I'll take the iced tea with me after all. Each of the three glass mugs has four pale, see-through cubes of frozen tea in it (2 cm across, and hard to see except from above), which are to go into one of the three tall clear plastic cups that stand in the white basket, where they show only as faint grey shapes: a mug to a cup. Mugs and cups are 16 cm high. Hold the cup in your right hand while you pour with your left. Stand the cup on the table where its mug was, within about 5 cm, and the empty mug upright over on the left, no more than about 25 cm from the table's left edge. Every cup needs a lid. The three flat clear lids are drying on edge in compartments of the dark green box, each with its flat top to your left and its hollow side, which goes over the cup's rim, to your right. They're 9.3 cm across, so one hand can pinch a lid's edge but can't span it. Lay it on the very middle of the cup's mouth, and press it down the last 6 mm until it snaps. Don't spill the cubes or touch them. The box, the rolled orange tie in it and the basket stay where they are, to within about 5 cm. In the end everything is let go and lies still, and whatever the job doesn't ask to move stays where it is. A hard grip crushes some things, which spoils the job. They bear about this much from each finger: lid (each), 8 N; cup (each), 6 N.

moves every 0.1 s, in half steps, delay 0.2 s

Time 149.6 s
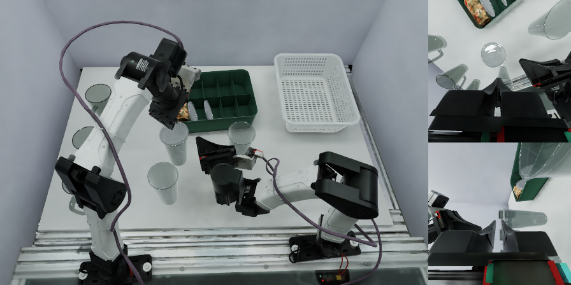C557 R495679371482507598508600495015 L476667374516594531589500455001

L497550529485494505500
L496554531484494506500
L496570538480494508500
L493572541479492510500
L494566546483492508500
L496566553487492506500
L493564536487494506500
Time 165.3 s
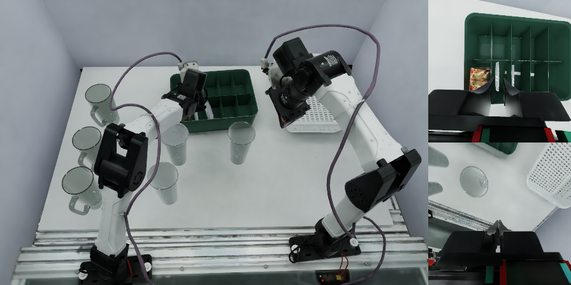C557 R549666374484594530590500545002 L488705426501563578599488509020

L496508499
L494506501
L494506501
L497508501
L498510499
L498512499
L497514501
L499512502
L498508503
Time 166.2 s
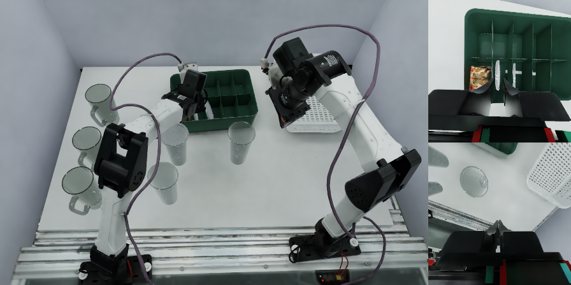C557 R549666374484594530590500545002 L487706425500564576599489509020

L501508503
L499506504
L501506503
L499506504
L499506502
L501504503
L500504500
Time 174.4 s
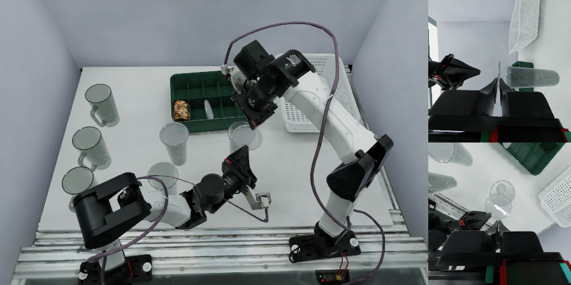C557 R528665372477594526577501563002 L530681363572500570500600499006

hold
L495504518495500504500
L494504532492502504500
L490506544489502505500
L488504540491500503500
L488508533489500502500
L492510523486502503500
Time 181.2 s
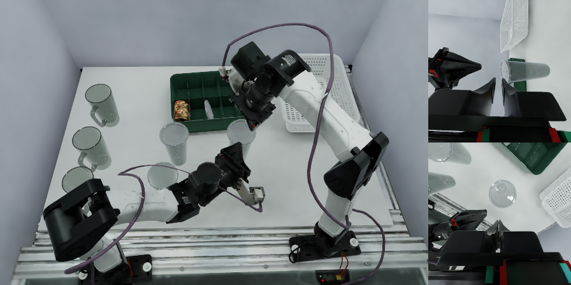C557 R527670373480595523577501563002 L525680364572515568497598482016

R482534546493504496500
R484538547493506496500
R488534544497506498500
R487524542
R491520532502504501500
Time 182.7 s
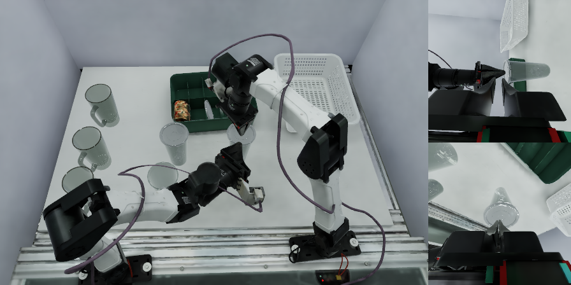C557 R522687381490599511578501562002 L525680364572515568497598482016

R517602497474502478500
R516592498476504482500
R508548505491504492500
R504504512503504502500
R504514512
R504516512
R504516512
R504516512
R504516512
R504516512
R504516512
R504516512
R503500517502502501500 L492500497494496498500
R506482520504504501500 L484496495487492494500
R509466537513506502500 L466502490473482490500
R513450554523508501500 L451504484463476487500
R515454575533512500500 L442510479456472488500
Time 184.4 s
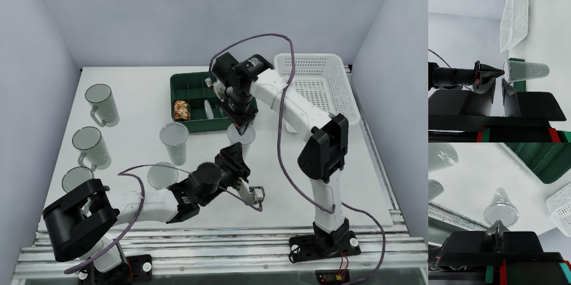C557 R522686382489599513578501562002 L524680364571516569498598480016

R514462588539516499500 L439520477451470487500
R508476601546520499500 L438524474450470489500
R499478614554522502500 L438520474450470489500
R489484619559526505534 L438506471451470484489
R484490616561528506534 L439492472452468483489
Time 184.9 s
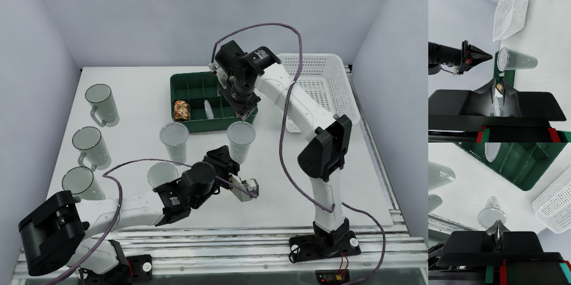C557 R523680390490596527581492558002 L515680361563524574511592461016

R473492607562530507525 L438486471451466480494
R462484602566530510500 L434488469449466479500
R447478592566528512500 L429494466448466480505
R436478583563526513500 L427496466447466482505
R430484574558524514500 L425494468447464482505
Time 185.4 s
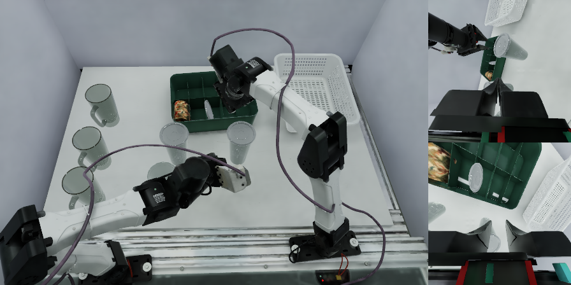C557 R521685407498584555588475541035 L505677356554537575531574441001

R431494569553526514500 L425494468447464482505
R431514565546524511500 L428496464447468482505
R431528558541524507500 L431496459447470482505
R439528549534520506500 L438496459451474484505
R446518541531520508500 L447496460455476485505
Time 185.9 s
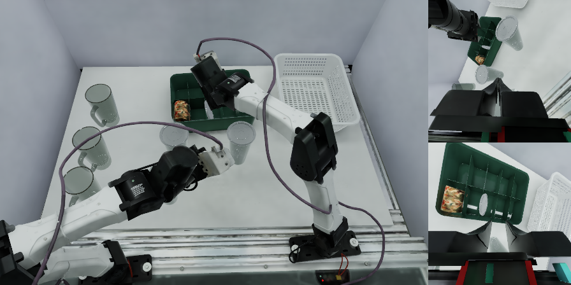C557 R509685415499567575592471527035 L494674353546549574551554433001

R453502539528518509500 L455500463460480488505
R459490537527516510500 L458500465463484490500
R457484536527514510500 L462496468466486490500
R459484533524512511500 L462490470469486489500
R464484529522510510500 L467488471473488490500
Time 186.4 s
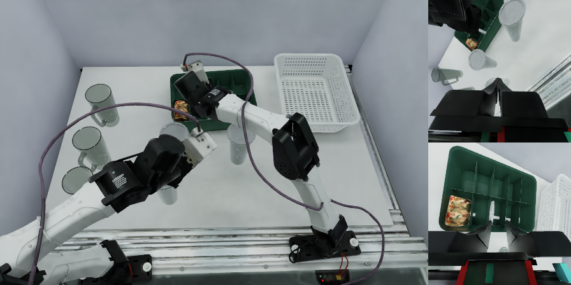C557 R499695419505558581593467518035 L485673348541562567566530431001

R469484525519508510500 L473490472475490491500
R472484525518508509500 L468488469471488490500
R472484525518508509500 L464486467469484489500
R475484524516508508500 L469488470473486490500
R484482521513508509500 L473490475477488492500
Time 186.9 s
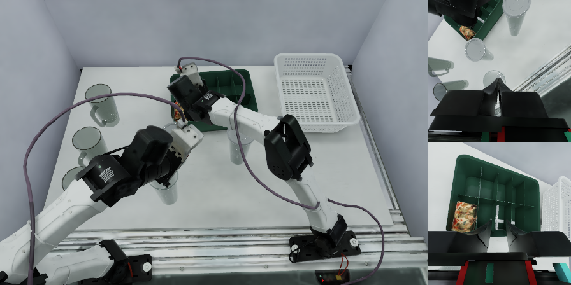C557 R494697421506554584593468515035 L480671346540567562572518433001

R490476519513508509500 L475492479483490493500
R494472520513508509500 L477484485486490493500
R494472520513506509500 L480482487487492494500
R496472521513506509500 L480482487489492495500
R497472519512506508500 L481482490489492495500
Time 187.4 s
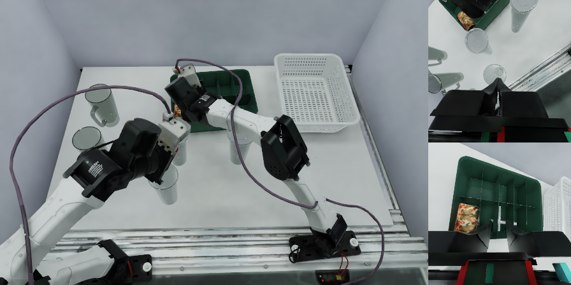C557 R493698422506553585594468513035 L475669345539572558579506439001

R498474518512506508500 L481486490489492495500
R497474515510506507500 L486490488491494496500
R496476514510506507500 L492494487492498497500
R496476514510506507500 L495496485493500500500
R496476514510506507500 L496496488493500500500
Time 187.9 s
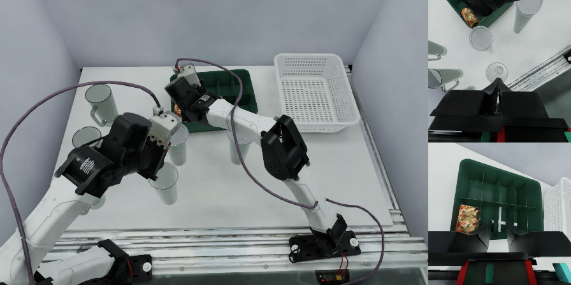C557 R492698422505552585594469513035 L472667345538572558582502443001

R496476514510504507500 L495494489
R495478511508504505500 L495494489
R497486508505502503500 L496496492
R499492504 L497502493
L499504497
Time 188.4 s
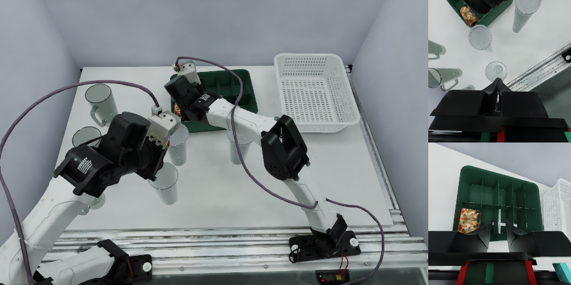C557 R492695423506549587595470510035 L472666344539572557582501443001

R501506498
R501506498
R501506498
R501506498
R501506498
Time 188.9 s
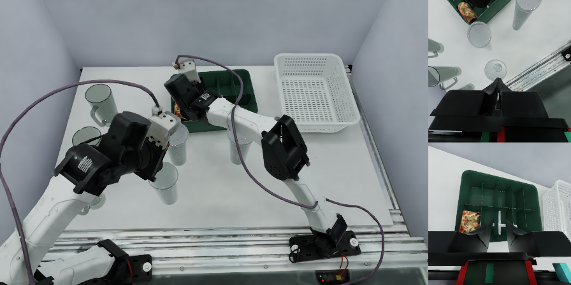C557 R492694424506548588595471509035 L471666344538574555583500443001

R501506498
R501506498
R501506498
R501506498
R501506498
R501506498
R501506498
R501506498
R501506498
R501506498
R501506498
R506520502
R512534503499502497500
R512534503
R512530508
R510522514505502503500
R509514515505502503500
R512514515505502503500
R511506517505502503500
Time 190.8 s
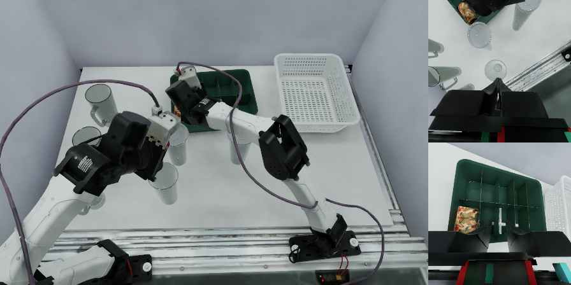C557 R493701423507549587595469510035 L472666344538574556583500443001

R512508515505502503500
R511508512
R512508510
R513508509503502499500
R514504507501502498500
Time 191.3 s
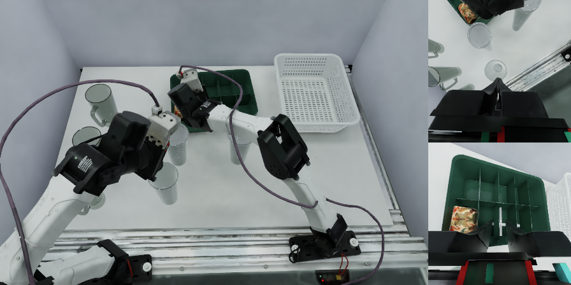C557 R494704424507549587595470509035 L472666344538574556583500443001

R512496508
R512496508
R512496508
R512496508
R512496508
R507494507
R502492504
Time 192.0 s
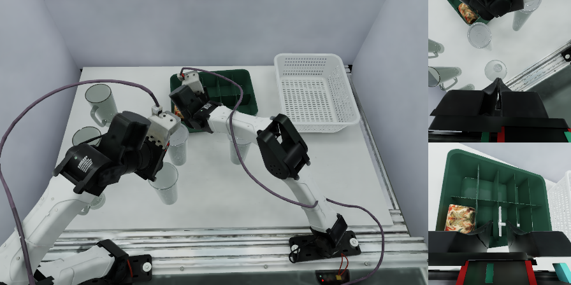C557 R495706424508549587595469509035 L472666344538574556583500443001

R499490502
R497492501
R498492499
R498494499
R498494499
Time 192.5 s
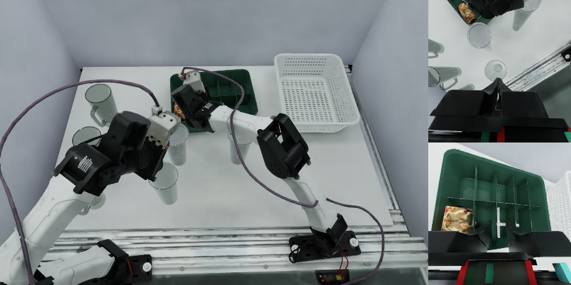C557 R496706425509549587595469508035 L472666344538574556583500443001

R498494499
R498494499
R498494499
R498494499
R498494499
R498494499
R498494499
R498494499
R498494499
R498494499
R498496499
R498496499
R498496499
R498496499500500500471
R500496500500500500471
R500496500500500500480
R500496500
R500496500
R500496500
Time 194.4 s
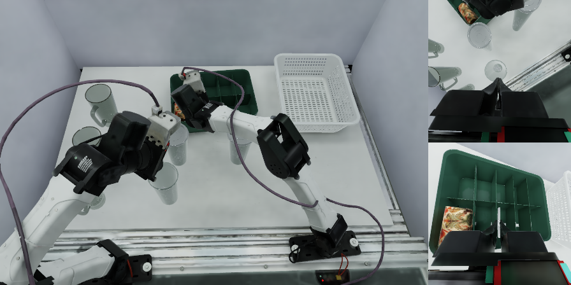C557 R496706425509549587595469508006 L472666344538574556583500444001

R494476501501500503507
R490458501
R485428497499500502500
R486410493496500499500
R492434490
R491450477492500502500
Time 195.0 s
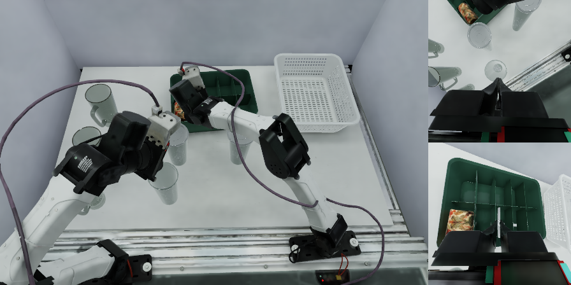C557 R495699426509548587595469508006 L472666344538574556583500444001

R491468466487498506500
R489466466488498511500
R481444464491496525500 L498502499
R477434459492496533500
R475432457494494539500
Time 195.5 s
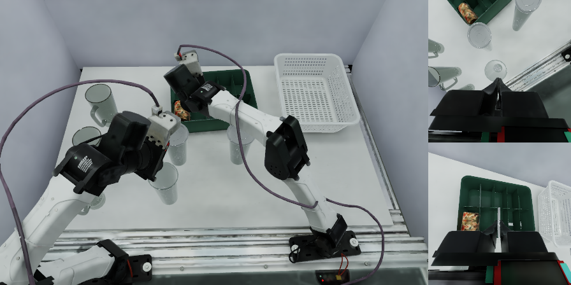C557 R493686423508550587596472507006 L472666344538574556583500444001

R472426451495494544500 L497502498499498502500
R474430445494492549500 L493502496496498502500
R477456451493494541500 L493504496495498504500
R477472444489492543500 L492502495491496506500
R474480442488492547500 L489502495486494510500
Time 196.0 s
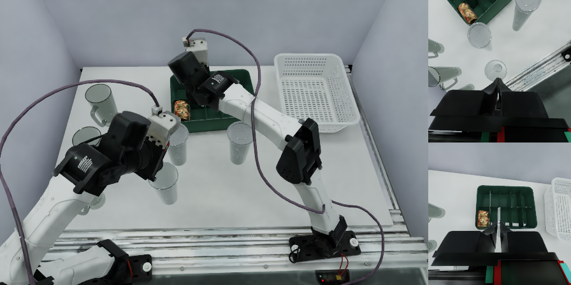C557 R492669416496550587599493508006 L472666344538574556583500444001

R474492430486490553500 L487504494480494513500
R472480426489490560500 L486510493476492515500
R469474427492492567500 L483516486475492517500
R467476430493492569500 L481518478472494517500
R466492432491492568500 L480518475472496517500
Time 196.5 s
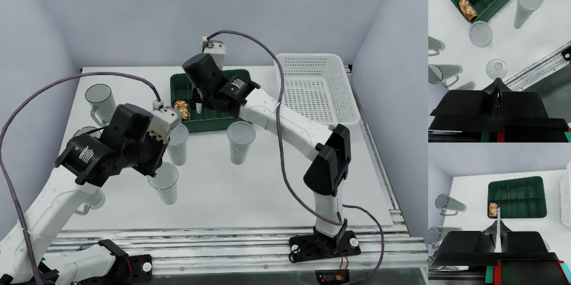C557 R493661404482551584598518510006 L471664344535577553583500445001

R463504433489492567500 L484518473472498517500
R463512433489492567500 L488518475471498519500
R462514430491492568500 L490518475471500519500
R465514429493494569500 L493514478471502519500
R465512429493494569500 L494514480472502520500
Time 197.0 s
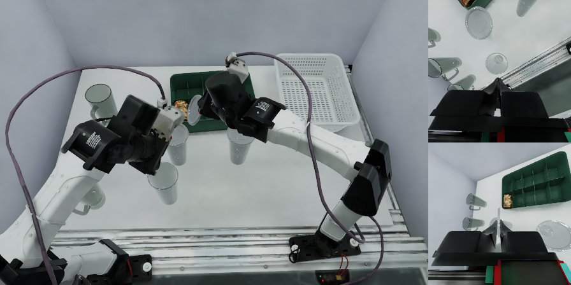C557 R495658388462543582583555509006 L470665343528586543584500446001

R466512432494496570500 L497512483473504518500
R466514432494496570500 L497512486473506518500
R467518433494498570500 L498512489476506515500
R472518436494500570500 L498510492480506513500
R476514441494502570500 L498510492485504509500
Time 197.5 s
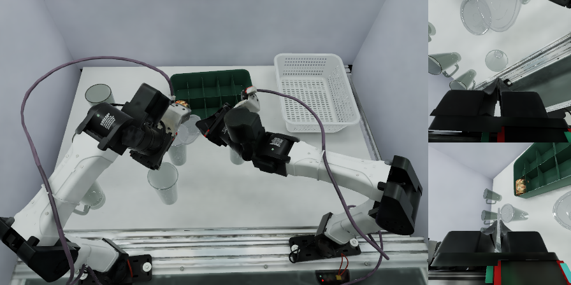C557 R494663372448530580558581507006 L470665343521592534584501446001

R479510445496504572500 L497508493487504508500
R481506449496504572500 L498508492488504507500
R485508450496504572500 L497510491489504505500
R487520458495504559500 L496510488489504505500
R487532465493502543500 L494510487491504506500
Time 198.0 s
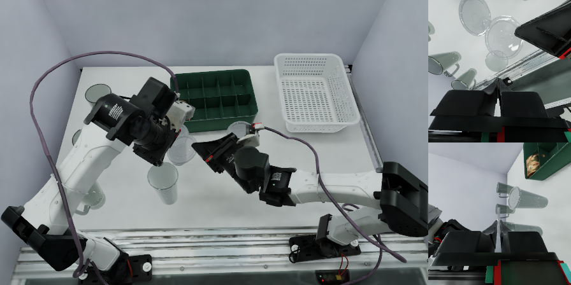C557 R492668360441515579530595504006 L471665344519593531584501445001

R489536473495502530500 L497510486489504505500
R490534479496500524500 L496510488489504505500
R492538480496498517500 L495510489492502504500
R492540483495498511500 L498506492493502503500
R494538484497496508500 L499502494
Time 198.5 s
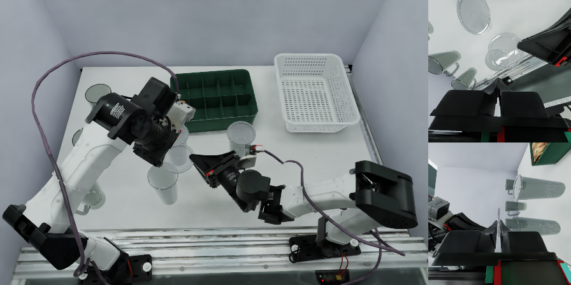C557 R490671353441501581504600501006 L471665344518594529583501445001

R494538484497496505500 L499502497
R494546484
R494544484
R494544487498494496500
R495546489497494493500
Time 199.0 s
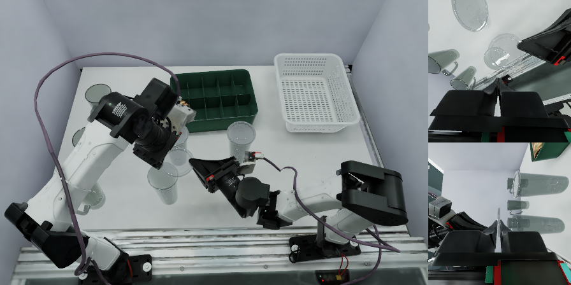C557 R490674351442498581497600500006 L470666343517595526583500444001

R494546491497494493500
R494544491497494493500
R494542491497494493500
R494540491498494492500
R494540491498494492500
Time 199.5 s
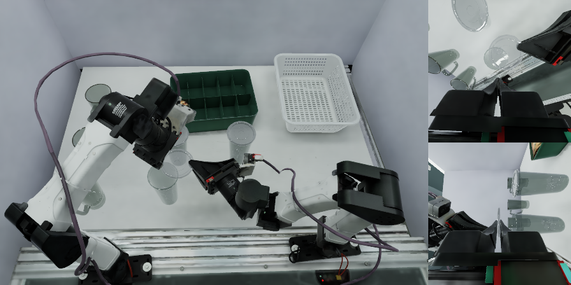C557 R490674350442497581495600500006 L470666343517595526583500444001

R494540491498494492500
R496536492498494492500
R497520493
R496504495
R496498495
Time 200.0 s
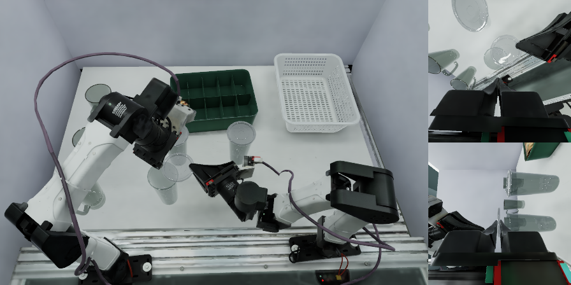C557 R490679350441501581499600499006 L470666343517595526583500444001

R497498498
hold
hold
hold
hold
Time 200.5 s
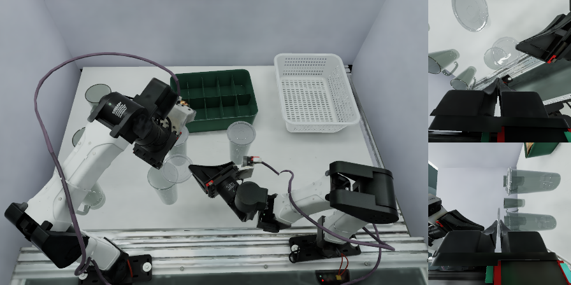C557 R489679349440500580499600499006 L470666343517595526583500444001

hold
R481502500501502496500
R463504497500502493500
R456502498500502493500
R455492499502502494500
R466490504503504492500
R471492505503506492500
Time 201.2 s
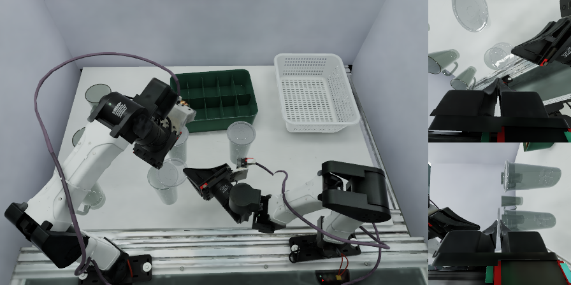C557 R485681348438503578502600498006 L471666343517595526583500444001

R478494505503506492500
R481496504504506491500
R482498505504506491500
R486496507504504491500
R484496506506504487500
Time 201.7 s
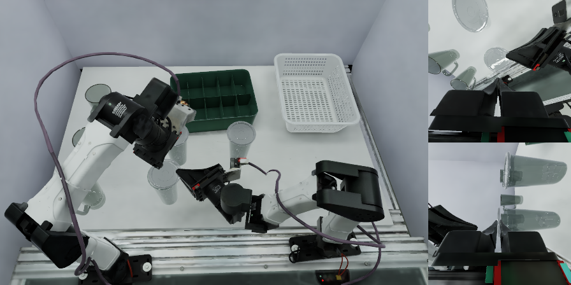C557 R481682347438504578504600498006 L471666343517595526583500444001

R482498505507504483500
R481494504507504483500
R485494505506504487500
R492496504505504489500
R496496507504504493500
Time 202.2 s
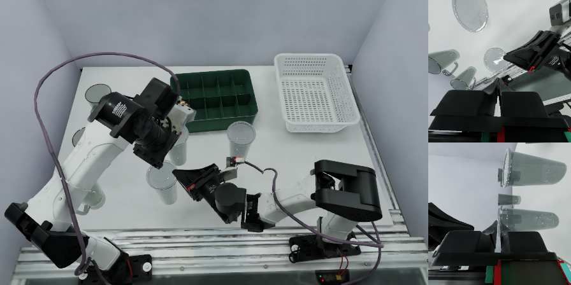C557 R478682347438507578510599499006 L471666343517595526583500444001

R496494507503504495500
R496490507503504495500
R496490507502504497500
R498492506
R501496503
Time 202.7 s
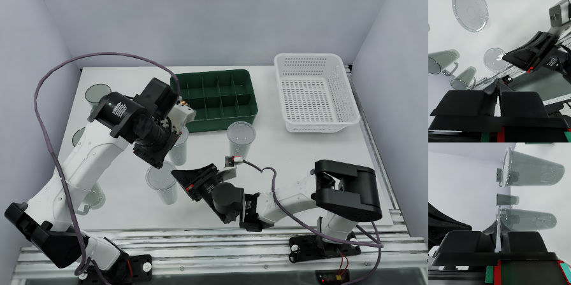C557 R477683347439508578514599500006 L471666343517595526583500444001

hold
hold
R500496500
R500494500
R500494500
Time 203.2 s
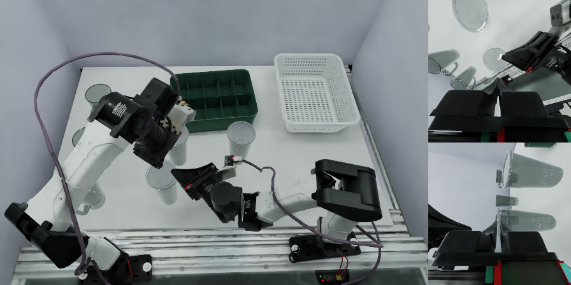C557 R477683348440509579516599501006 L471666343517595526583500444001

R500494500
R500494500
R500496500
R500494500
R500496500
R500494500
R498494499
R498496499
R498496499
R500496500
R500496500
R499496497
R498496499
R497494498
R497494501
R497494498
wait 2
R500500500500500500514
R500500500500500500509
R500500500500500500507
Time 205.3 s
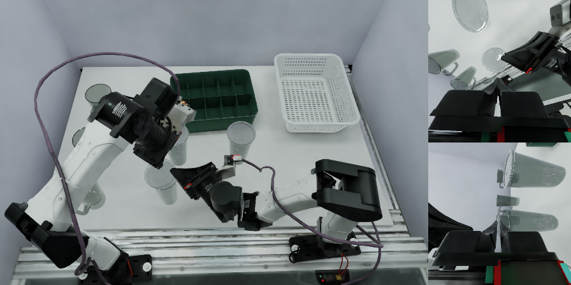C557 R477682348440508579515599501007 L471666343517595526583500444001

hold
hold
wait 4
R507500500
R516498501
R543496504
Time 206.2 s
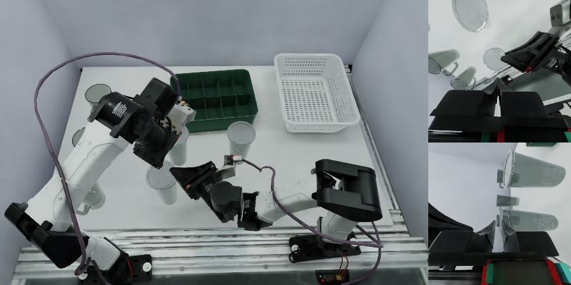C557 R477682348440508579515599501016 L471666343517595526583500444001

R563502506499500494500
R562518505499500490500
R557526501499500487500
R548540500498500484500
R548550496498500482500
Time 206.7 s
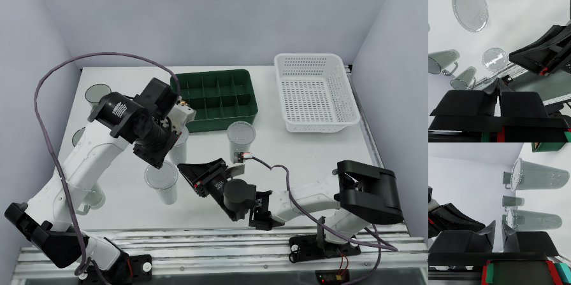C557 R483674347439504579508600502016 L471666343517595526583500444001

R544544495498500484500
R538542496497500486500
R533544498497502486500
R529546495498502484500
R529546495498502484500
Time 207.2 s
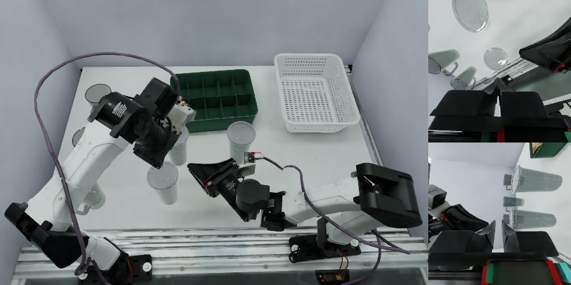C557 R490673346439503579508600502016 L471666343517595526583500444001

R529546495498500484500
R527546499497502486500
R520546499498502484500
R514550500498502484500
R512552500497502483500
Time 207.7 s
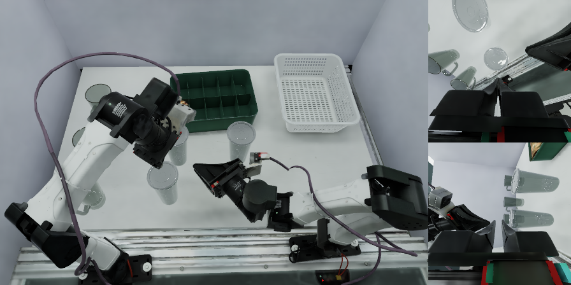C557 R493672346439503579507600502016 L471666343517595526583500444001

R512550500498502484500
R512550500498502484500
R512542500497502486500
R506528502499502490500
R502516501
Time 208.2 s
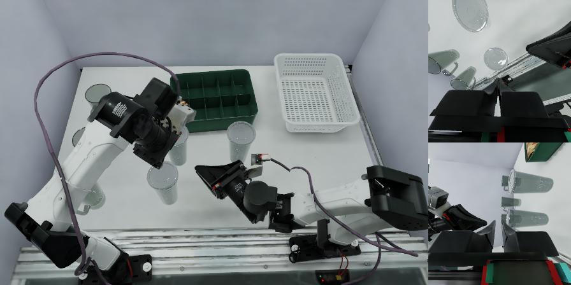C557 R494675346439505579511599502016 L471666343517595526583500444001

R500508500
R500506500
hold
hold
hold
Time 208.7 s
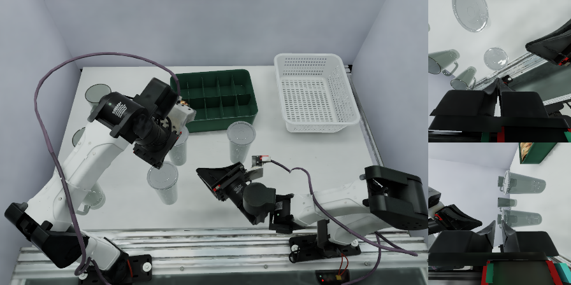C557 R495678346440508580515599501016 L471666343517595526583500444001

hold
L501528510496498502500
L500556522491496506500
L500560522491496506500
L500572526490494508500
L502572530491494506500
L501572527491494506500
L499572523491496506500
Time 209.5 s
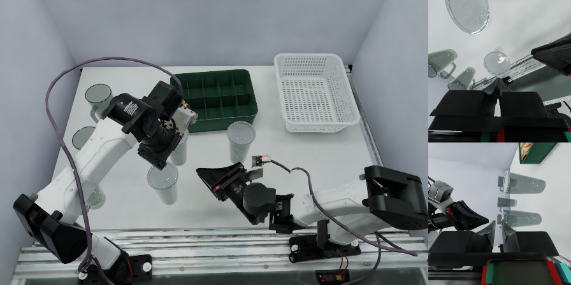C557 R495678346440508580515599501016 L471673345514596522584501446001

L498562511491498506500
L494550498492498504500
L485560486483500511500
L482574476476500515500
L482574473472500517500
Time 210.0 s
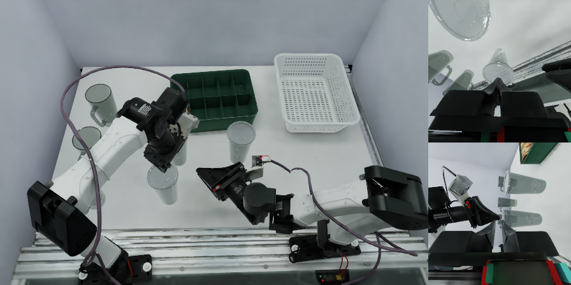C557 R495678346440507580514599501016 L471685349510598518585501448001

L482564476476500515500
L480564472475500517500
L482562473476500515500
L482560473476500515500
L488530485488500507500
